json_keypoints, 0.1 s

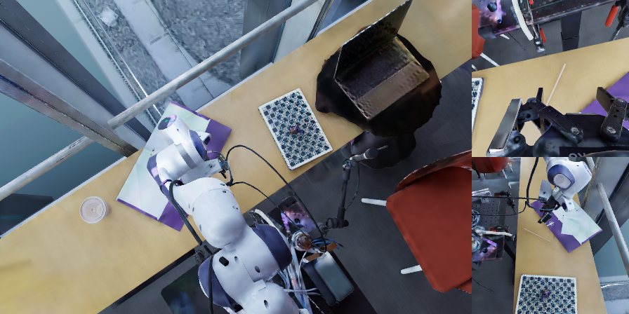R 546 -58 135, -60 -5 -80, 12 98 -16, 87. Camera 425 -52 1430, 12 -10 -99, -54 -84 1
{"arm": {"points": [617.9, -51.9, 230.5, 539.1, -110.5, 143.3, 552.3, -5.7, 126.5]}}

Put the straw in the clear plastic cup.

{"arm": {"points": [619.1, -104.1, 205.8, 535.4, -138.1, 110.3, 572.0, -37.7, 102.6]}}
